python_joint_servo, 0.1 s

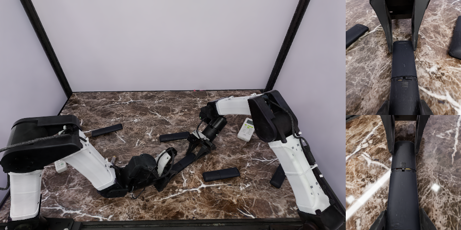R joints 33 144 106 -69 -53 -111, 289 -77 14, -55 61 -57, 74 67 0, 37. L joints -66 116 38 47 -15 -7, 219 2 18, 56 -66 -50, -76 -64 -1, 36. Camera -174 -20 663, 73 3 -68, 4 -100 -1
right.servo_j([0.584, 2.506, 1.847, -1.212, -0.919, -1.935])
right.gripper.move(0.037)
left.servo_j([-1.160, 2.016, 0.670, 0.812, -0.266, -0.127])
left.gripper.move(0.036)

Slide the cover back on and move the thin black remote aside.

right.servo_j([0.590, 2.509, 1.852, -1.219, -0.919, -1.929])
right.gripper.move(0.000)
left.servo_j([-1.118, 2.061, 0.736, 0.804, -0.243, -0.117])
left.gripper.move(0.026)
